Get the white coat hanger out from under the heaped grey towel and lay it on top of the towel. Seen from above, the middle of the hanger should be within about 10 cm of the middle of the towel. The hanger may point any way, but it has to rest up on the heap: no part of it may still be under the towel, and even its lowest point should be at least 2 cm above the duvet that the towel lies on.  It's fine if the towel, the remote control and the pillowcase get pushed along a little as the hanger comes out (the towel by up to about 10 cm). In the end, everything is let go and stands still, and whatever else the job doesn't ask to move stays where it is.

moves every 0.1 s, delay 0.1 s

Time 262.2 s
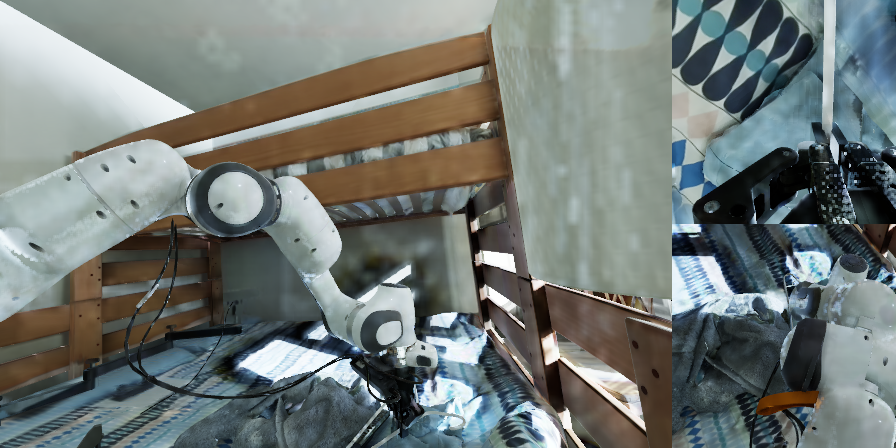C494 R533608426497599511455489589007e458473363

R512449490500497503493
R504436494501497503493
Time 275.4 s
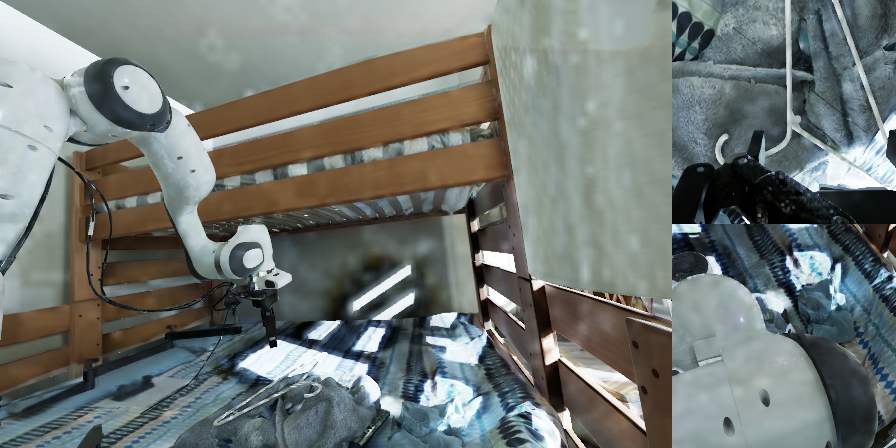C494 R449560464505597522470481593088e410428364

hold
hold
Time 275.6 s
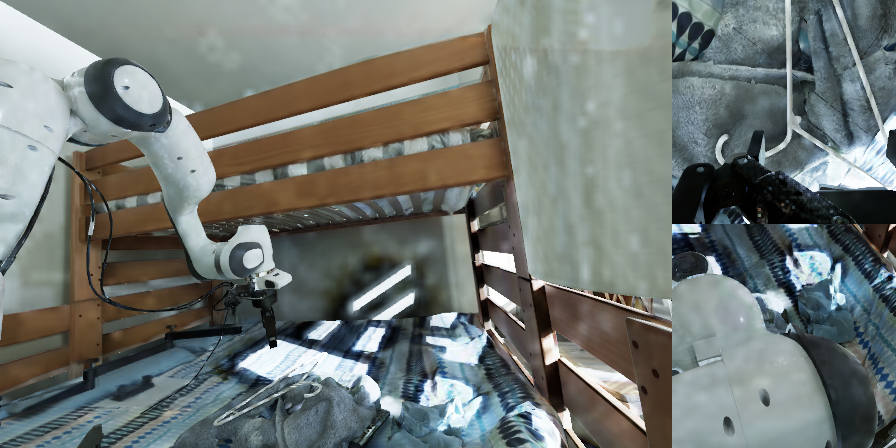C494 R449560464505598521470481593088e410428364

hold
hold
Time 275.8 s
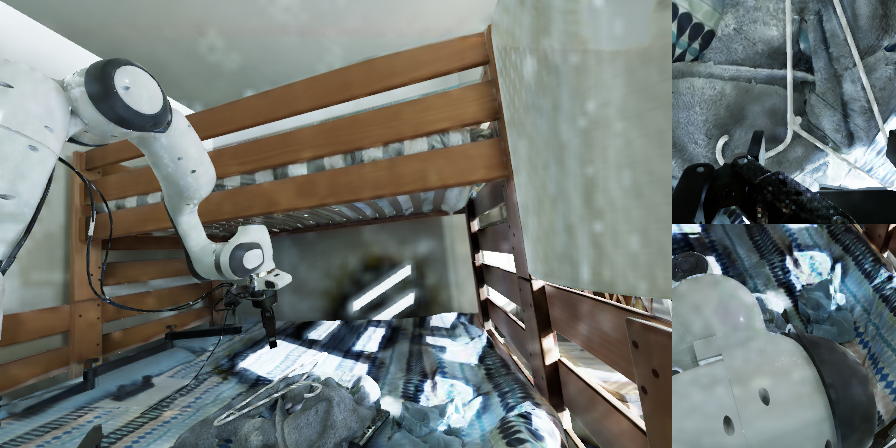C494 R449560464505598521470481593088e410428364

hold
hold
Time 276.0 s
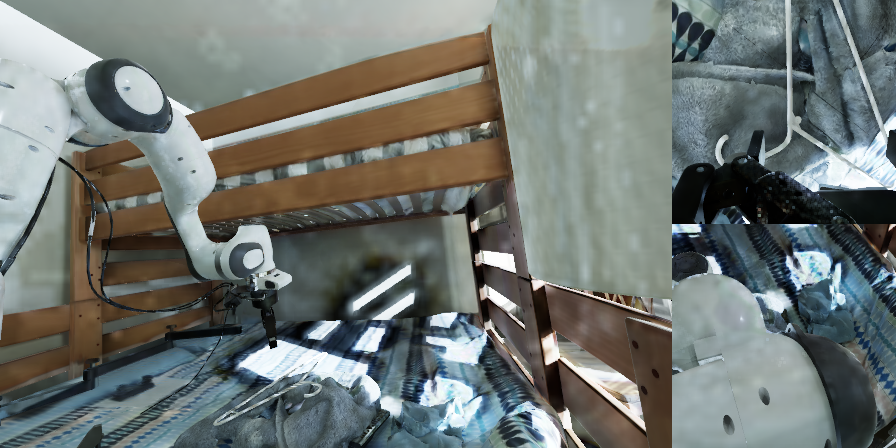C494 R449560464505598521470481593088e410428364

done
